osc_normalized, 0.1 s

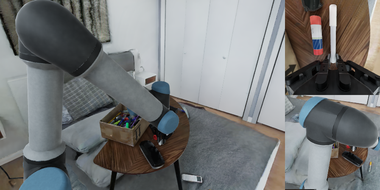R 493 -47 30, 0 0 -100, 0 -100 0, 14. Camera -48 -365 599, 71 55 -45, 59 -81 -6

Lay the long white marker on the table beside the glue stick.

[0.000, 0.002, -0.005, 0.000, 0.000, 0.000, 0.32]
